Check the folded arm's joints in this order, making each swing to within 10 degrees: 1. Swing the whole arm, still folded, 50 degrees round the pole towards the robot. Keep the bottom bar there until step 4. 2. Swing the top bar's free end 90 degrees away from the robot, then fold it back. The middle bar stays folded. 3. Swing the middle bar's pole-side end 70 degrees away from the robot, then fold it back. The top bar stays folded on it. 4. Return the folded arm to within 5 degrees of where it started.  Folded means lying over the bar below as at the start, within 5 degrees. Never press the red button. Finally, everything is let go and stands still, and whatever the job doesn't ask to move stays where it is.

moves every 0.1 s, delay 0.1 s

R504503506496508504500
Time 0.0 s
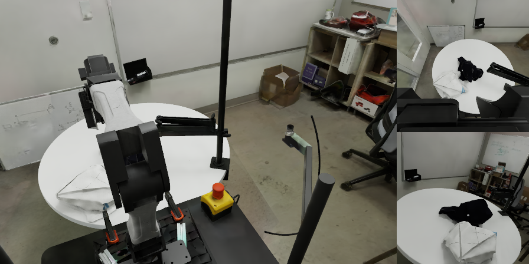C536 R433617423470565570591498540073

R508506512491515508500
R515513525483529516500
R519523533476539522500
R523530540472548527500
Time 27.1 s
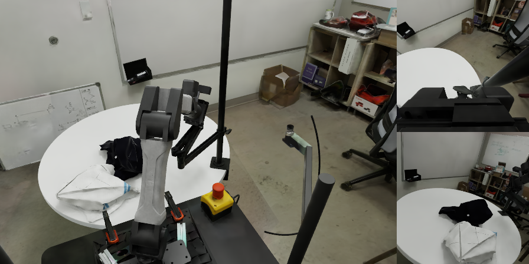C536 R499659483526562574594502465019

R340495502501440526490
R337494491499439527490
R336494480496439528490
R337494467494439529490
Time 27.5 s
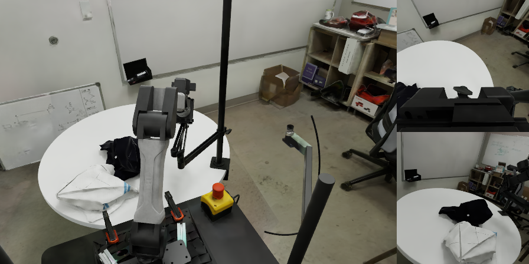C536 R485659485503564577600501495019

R340494456493440530490
R346493447491442530490
R351492438490444530490
R363492438489450529490
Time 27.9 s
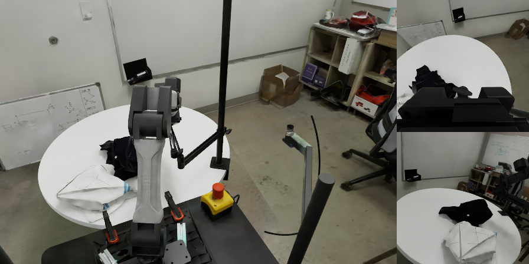C536 R468659483478566572596503527019

R376492438488456529490
R388492442488463528490
R396492445488468527490
R403492449488471526490
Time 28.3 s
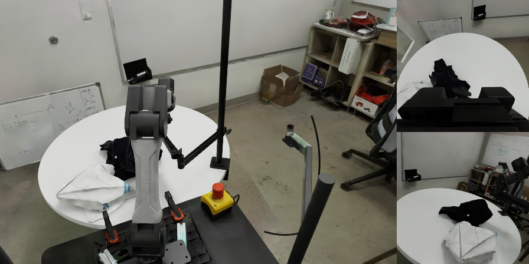C536 R457658478462566564589507546020

R407492452488474525490
R423495462492479520490
R437497471496482515490
R460500481500488508490
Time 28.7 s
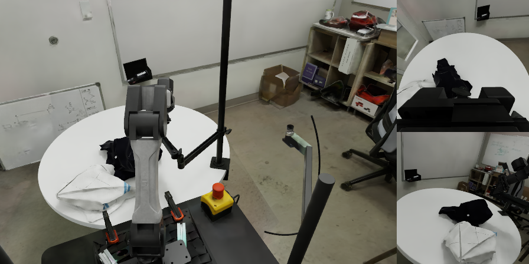C536 R456658477459566563587507548020

R484502493505494501490
R492502496506496498490
R500503499506498495490
R499503499504498495490
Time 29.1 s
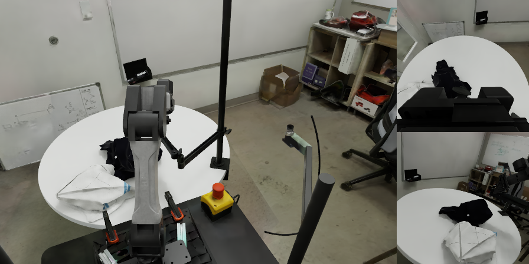C536 R456658477460563567588504548019

R497503498503497496490
R497503498502497496490
R497504498502497496490
R497504498502497496490
R497503498502497496490
R497503498502497496490
R497504498502497496490
R497504498502497496490
R496503498502497496490
R497503498502497496490
R497504498502497496490
R497504498502497496490
R517497509507503491490
R537490519512509485490
R563479528518516478490
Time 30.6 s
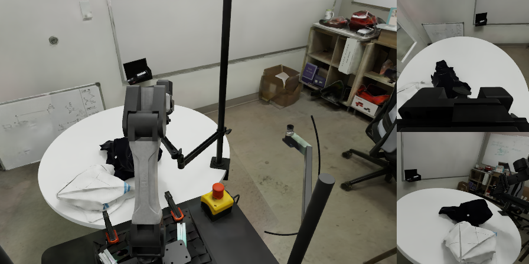C536 R456658478460562568588503548019

R588469537523524472490
R605460540525529468490
R621453542527534464490
R626449540525535464490
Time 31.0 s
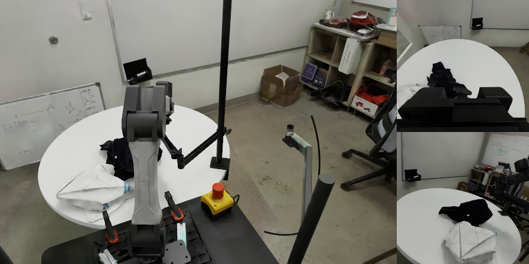C536 R458658479465559573589497545019

R627446536524535465490
R629450531521537468490
R634453527518541471490
R645459521514547473490
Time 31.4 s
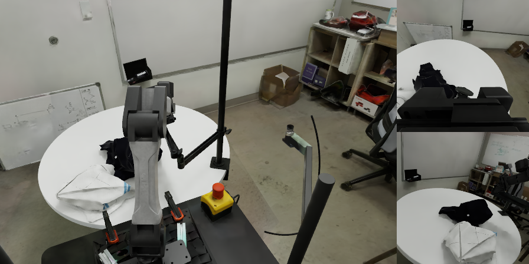C536 R465657483477557579593488536020

R656465516511554475490
R666470508508559476490
R669475499505561476490
R668481488501562478490
